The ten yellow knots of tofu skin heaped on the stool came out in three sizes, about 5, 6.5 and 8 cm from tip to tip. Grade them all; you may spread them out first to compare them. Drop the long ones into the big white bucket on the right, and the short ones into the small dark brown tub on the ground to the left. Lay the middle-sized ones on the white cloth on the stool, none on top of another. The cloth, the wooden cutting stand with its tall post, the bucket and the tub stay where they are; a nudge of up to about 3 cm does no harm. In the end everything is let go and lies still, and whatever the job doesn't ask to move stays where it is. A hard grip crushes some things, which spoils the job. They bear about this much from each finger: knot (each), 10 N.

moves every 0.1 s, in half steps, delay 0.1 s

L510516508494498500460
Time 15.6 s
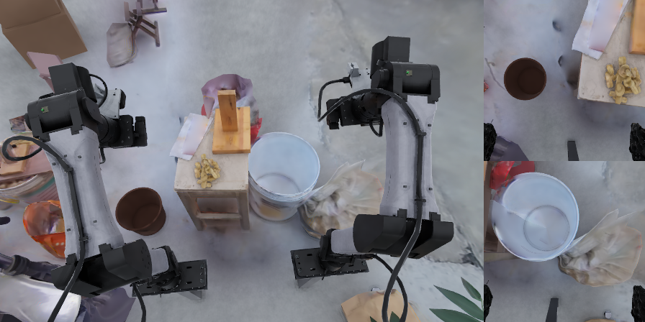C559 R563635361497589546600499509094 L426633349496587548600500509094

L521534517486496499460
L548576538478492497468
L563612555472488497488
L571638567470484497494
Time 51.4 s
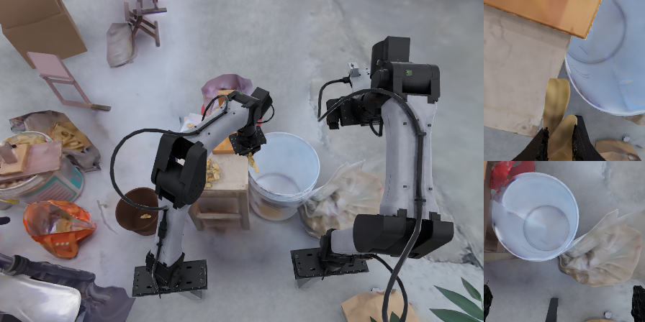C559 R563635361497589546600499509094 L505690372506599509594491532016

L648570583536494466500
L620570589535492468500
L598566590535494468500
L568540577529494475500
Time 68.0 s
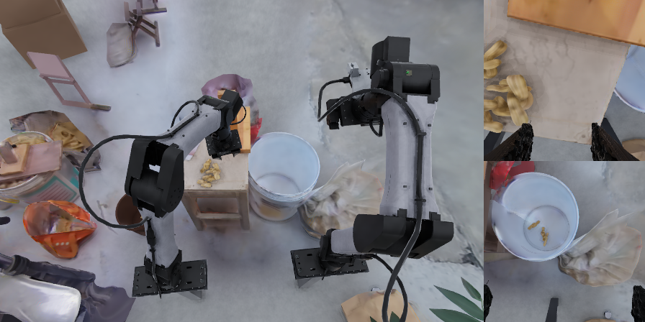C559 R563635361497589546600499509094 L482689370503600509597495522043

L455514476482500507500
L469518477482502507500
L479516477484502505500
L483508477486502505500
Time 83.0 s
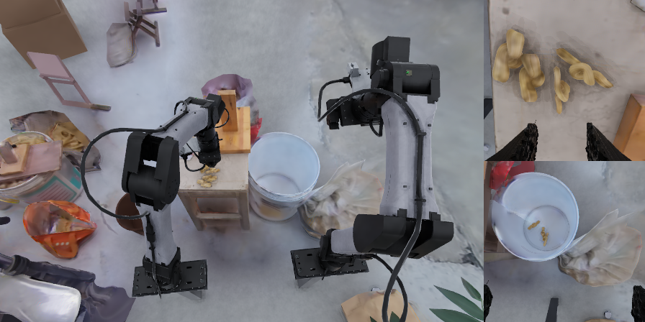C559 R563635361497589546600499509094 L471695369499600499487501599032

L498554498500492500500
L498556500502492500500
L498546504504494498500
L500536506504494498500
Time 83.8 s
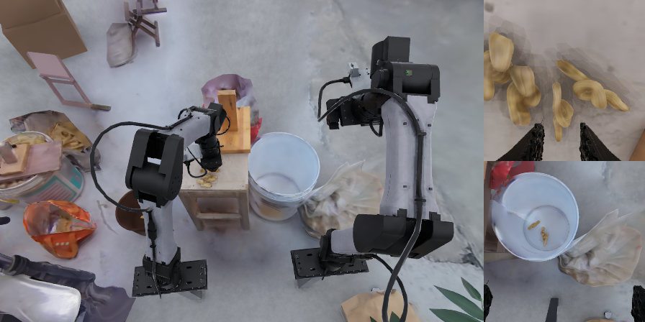C559 R563635361497589546600499509094 L471704368499600498485502599027

L496526500
L498526500
L496524500
L496520500
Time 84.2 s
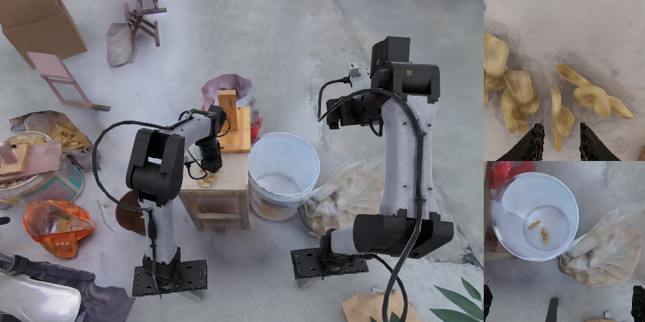C559 R563635361497589546600499509094 L471707368499600498485502599027

L496516500
L496514498
L496514496
L496510496
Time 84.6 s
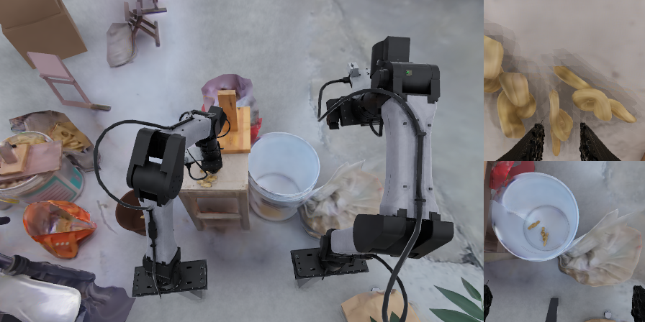C559 R563635361497589546600499509094 L471708368500600498485502599027

L498504500
hold
hold
hold
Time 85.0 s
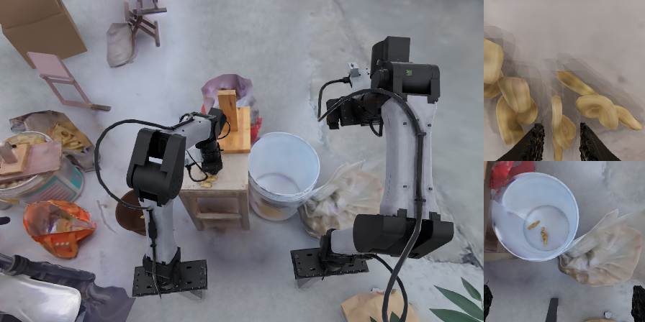C559 R563635361497589546600499509094 L471709368500600499484501599027

hold
hold
L498498500500498500483
L498498500500498500483
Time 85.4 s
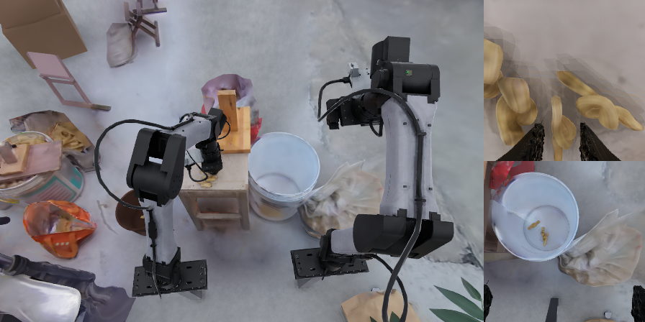C559 R563635361497589546600499509094 L471709368500600499484501599023

L500498500500498500491
hold
hold
hold
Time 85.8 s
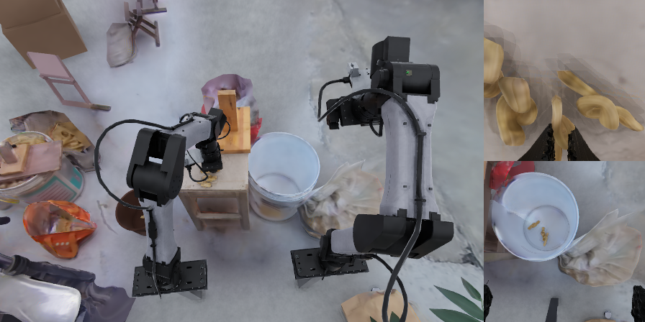C559 R563635361497589546600499509094 L471709368500600499483501599011

L498480500
L498464500
L494424504
L490386508
L467370526
L443372531
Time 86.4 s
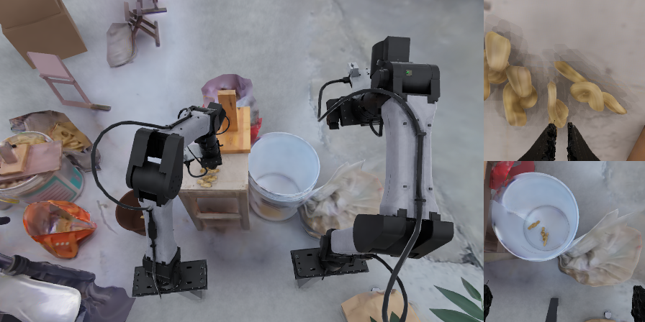C559 R563635361497589546600499509094 L470702370500600498482502598011

L416406536
L402438539494508502500
L409472534492510502500
L423500530488512503500
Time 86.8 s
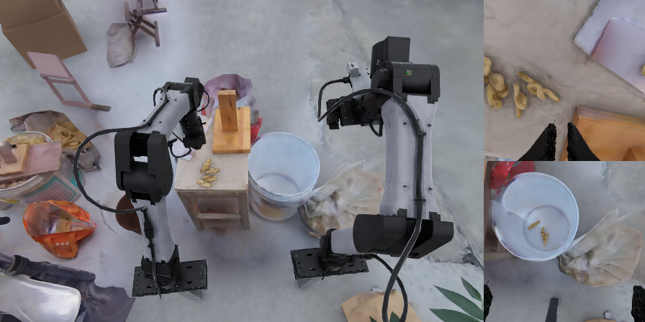C559 R563635361497589546600499509094 L457687380501600504477496597011

L451510514488514503500
L470504509490514502500
L488498503494512502500
L496496500496510500500
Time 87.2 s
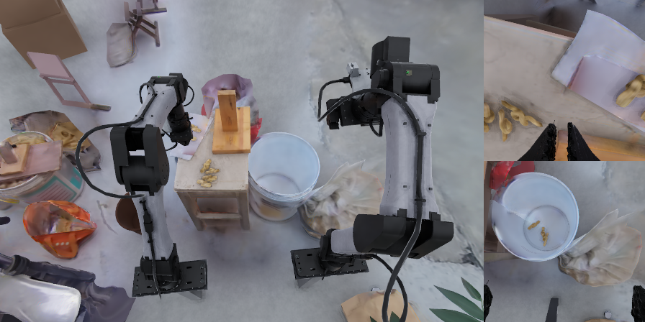C559 R563635361497589546600499509094 L448688384500600500479500598011

L498498498496508500500
L498498498496508500500
L498498498496506502500
L498498500498506502500
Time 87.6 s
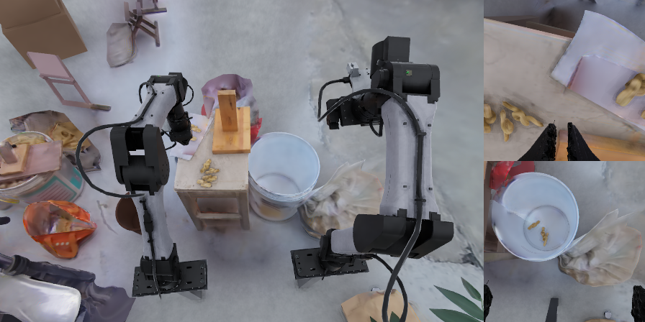C559 R563635361497589546600499509094 L448688383500600500481501598011

hold
hold
hold
hold
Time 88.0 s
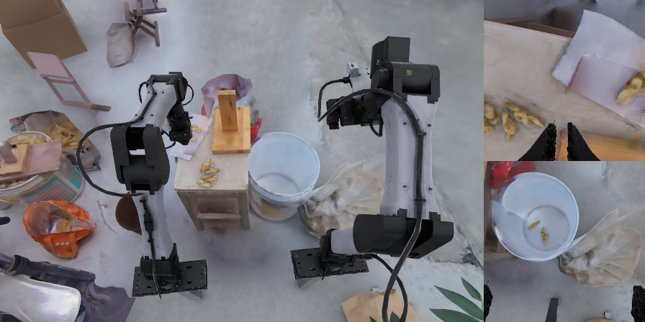C559 R563635361497589546600499509094 L448687383500600499483501599011

hold
hold
L514500491500500500532
L527500483500500500532
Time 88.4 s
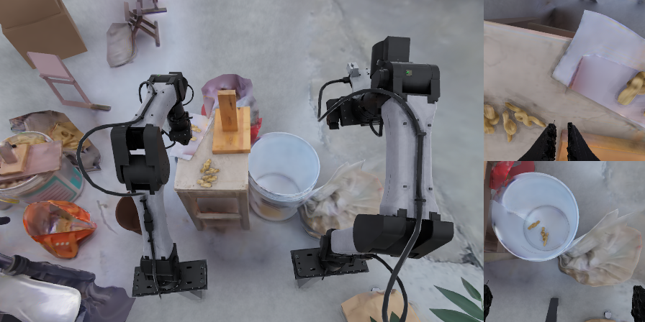C559 R563635361497589546600499509094 L448687383500600499483501599018

L560504459500500500517
L591508438
L603502437506498500500
L598492453516496497500
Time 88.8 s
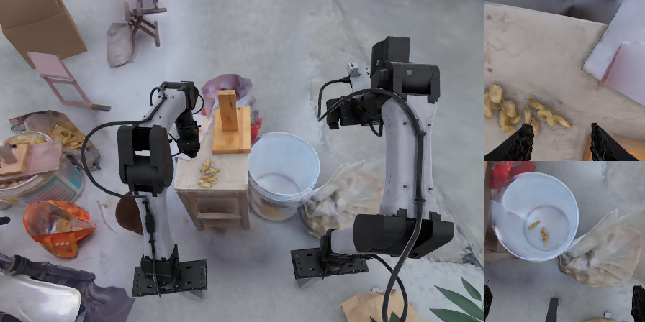C559 R563635361497589546600499509094 L457692375499600491487509599042

L573496473518492497500
L555508479516490497500
L536510494516490497500
L522506501516490495500
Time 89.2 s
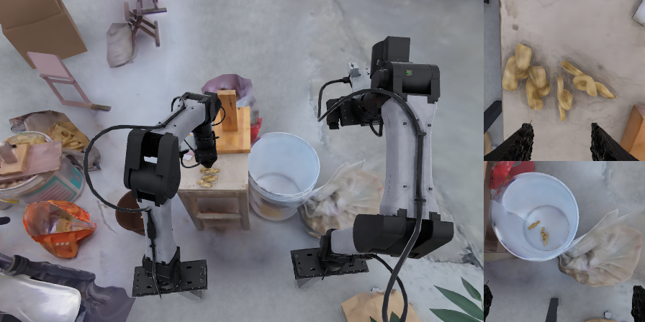C559 R563635361497589546600499509094 L468695368498600491488508599042

L516492507516492495500
L512484509516494495500
L510478508514496495500
L510478506512496497500
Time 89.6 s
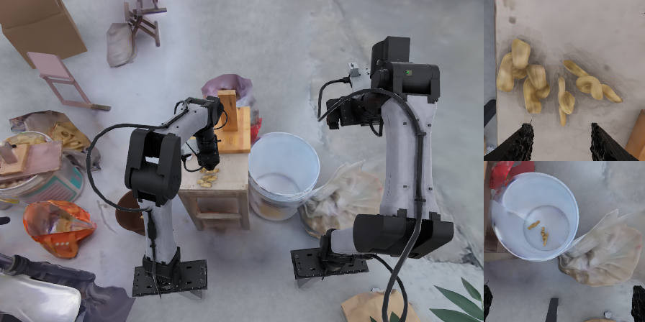C559 R563635361497589546600499509094 L469698368499600493486507599042

L510478502512496497500
L510478502512496497500
L508482502510496498500
L504490504506498498500
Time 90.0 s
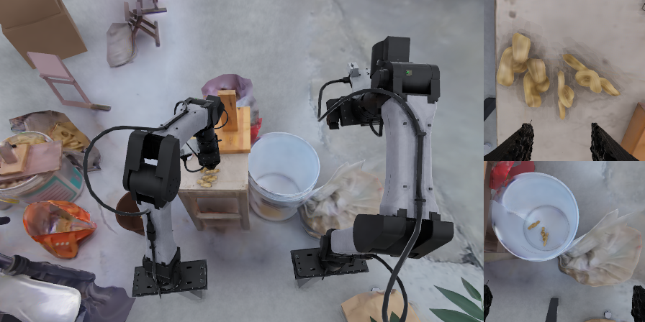C559 R563635361497589546600499509094 L470696368499600496485504599042

hold
L498506500
L498504498
hold
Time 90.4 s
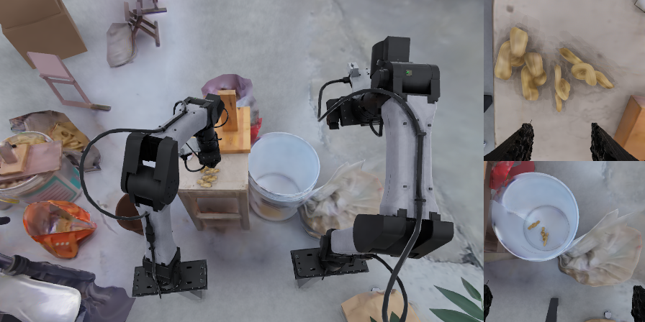C559 R563635361497589546600499509094 L471695368500600499484501599042

hold
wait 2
L498516500500504500484
L498530500500508500484
L498544500500510500492
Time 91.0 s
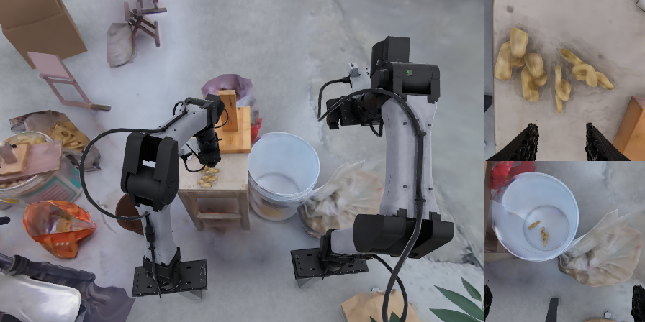C559 R563635361497589546600499509094 L470696368500600498484502599031

L500546504500512500500
L500546508502514500500
L502542510500512500500
L500542506498510500500
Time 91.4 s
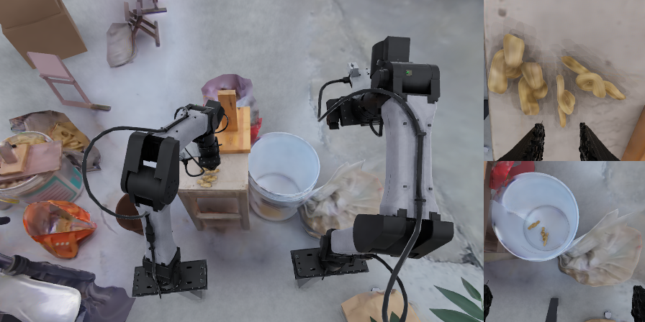C559 R563635361497589546600499509094 L470700367500600499488501599027

L500540506498508500500
L500542502496508502500
L498542502496506502500
L498538502496506502500
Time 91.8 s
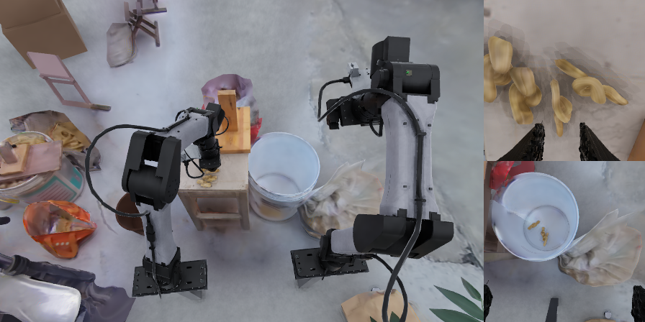C559 R563635361497589546600499509094 L471703368501600500490500600027

L498536500496504502500
L498534500496504502500
L498532498496504502500
L498530498494504502500
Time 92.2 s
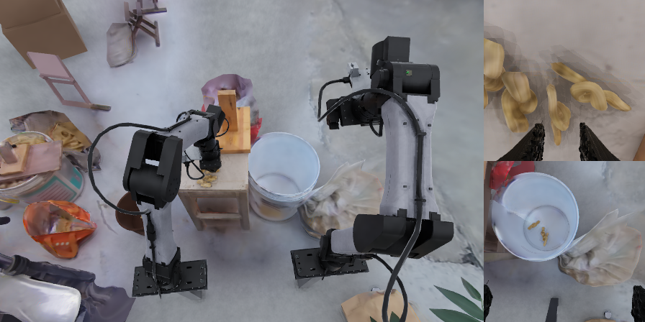C559 R563635361497589546600499509094 L471706368501600501491499600027

L498526498494504502500
L498524498494504502500
L498520498496504502500
L498520500496504502500
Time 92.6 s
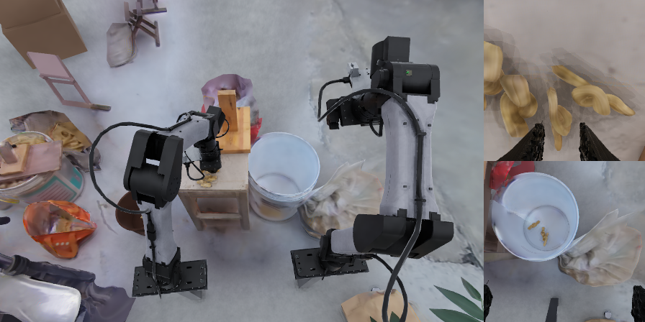C559 R563635361497589546600499509094 L471707368501600500491500600027

L498518498
L498512498
L498504500
hold
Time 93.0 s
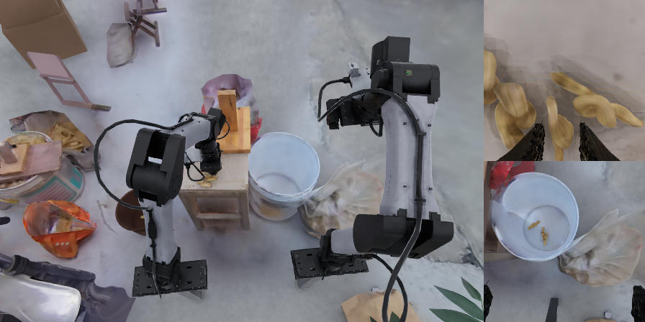C559 R563635361497589546600499509094 L471709368500600499493501600027

hold
L498500500500500500482
L498500500500500500482
L498500500500500500491
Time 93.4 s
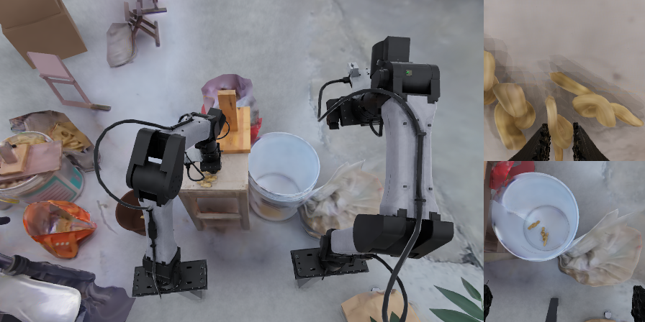C559 R563635361497589546600499509094 L471709368500600499493501600009

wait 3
L498482500
L498466500
L494426502
L490386506
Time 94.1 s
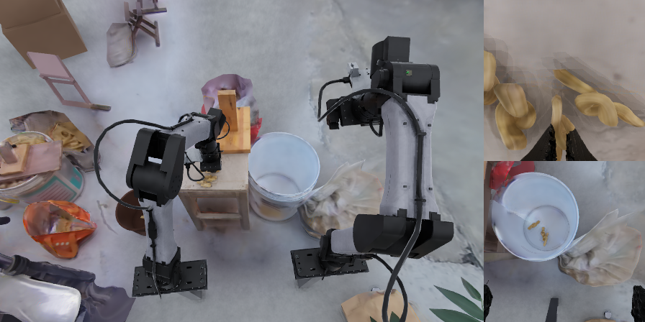C559 R563635361497589546600499509094 L471709368500600498493502600009

L467370524
L443368531
L415396534
L402426537
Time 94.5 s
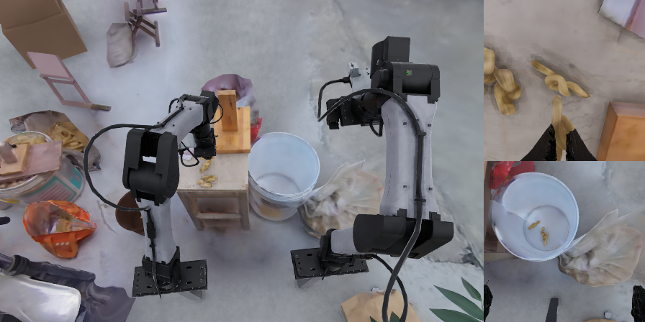C559 R563635361497589546600499509094 L465694375501600501492499600009

L411462530492504502500
L425490525488506503500
L453502512488508501500
L468496505492508500500
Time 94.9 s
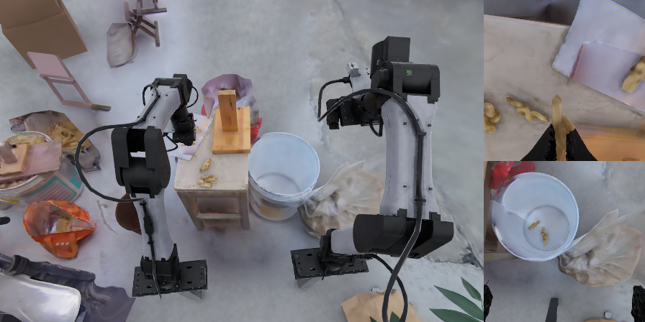C559 R563635361497589546600499509094 L451689383500600501490499599009

L486488499496506500500
L496484498
L500486496
L500486498
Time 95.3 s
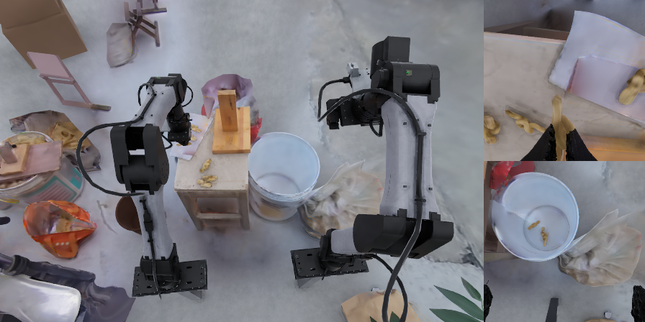C559 R563635361497589546600499509094 L448689384500600500492501600009

L502488498
L502488498
L502492498
L502496496
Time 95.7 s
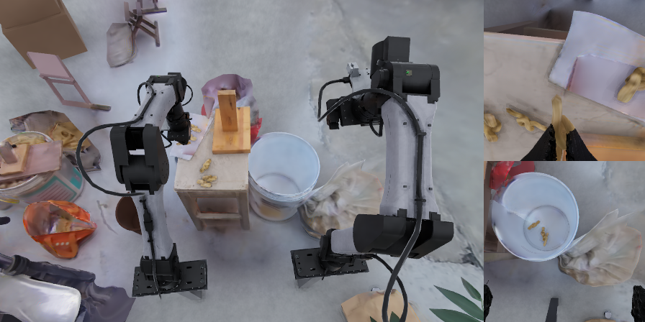C559 R563635361497589546600499509094 L448688384500600500493501600009

hold
hold
hold
hold
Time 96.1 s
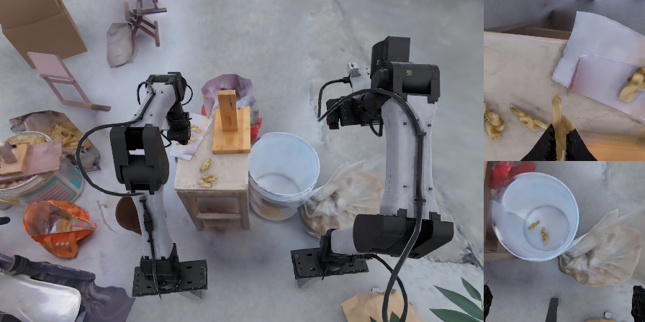C559 R563635361497589546600499509094 L448687383500600499493501600009

hold
L484500495
L463500488
L419502470
L380506453
L353502449
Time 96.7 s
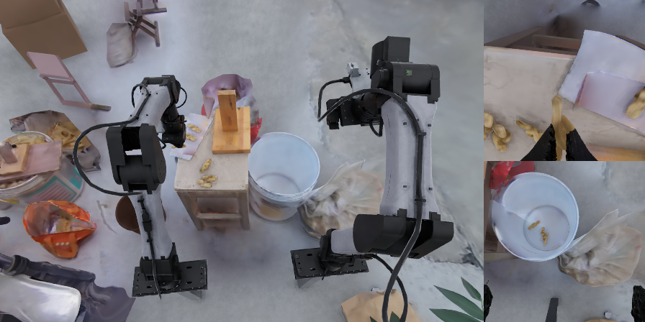C559 R563635361497589546600499509094 L438692378501600492491508599009

L346490455514504499500
L350498461518508501500
L356514461516510503500
L364540462516512503500
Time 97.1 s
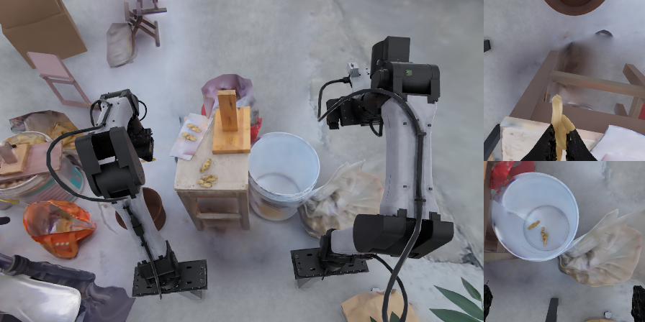C559 R563635361497589546600499509094 L415694370503600492488509599009

L368556466516512505500
L379582474514512505500
L387606479512512505500
L405638486508512506500
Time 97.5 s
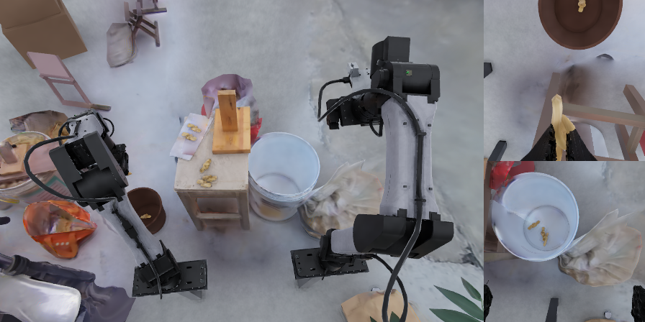C559 R563635361497589546600499509094 L394703361503600495488505599009

L419656488508510506500
L434660495510508508500
L440658503512506509500
L450640510512506509500
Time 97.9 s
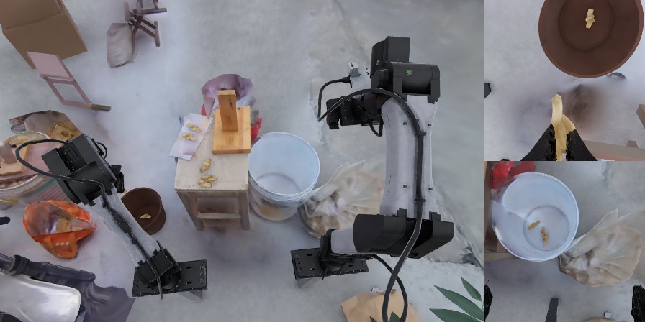C559 R563635361497589546600499509094 L384728356506600494491507599009

L459626512512504509500
L469588513511502512500
L473556517511502512500
L475524519511500512534
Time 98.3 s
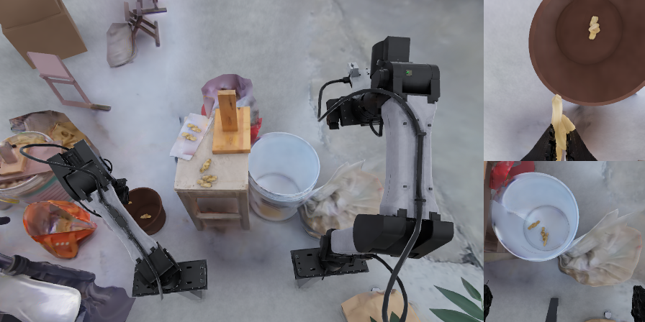C559 R563635361497589546600499509094 L381748355506600494493506600009

L477508515510500510534
L480504511508500508518
L484504509506500506500
L486504507504498506500
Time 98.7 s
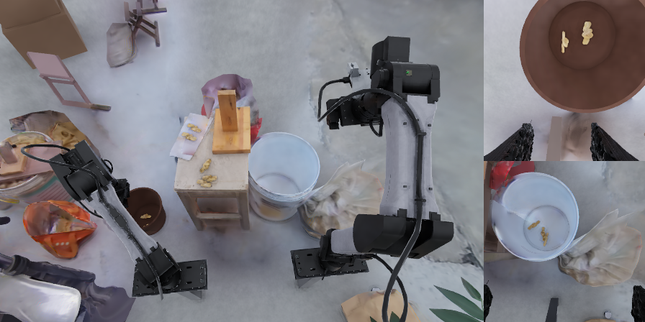C559 R563635361497589546600499509094 L380750357504600497493503600042

L488502505504498506500
L488504503504498504500
L492502500
L498502496
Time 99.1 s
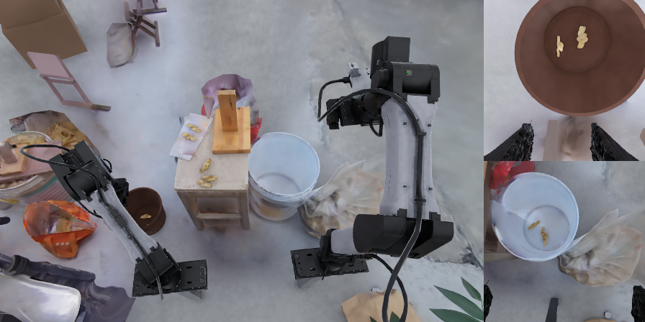C559 R563635361497589546600499509094 L378750358502600499493501600042

L504502496
L506504496
L506502496
L506502496
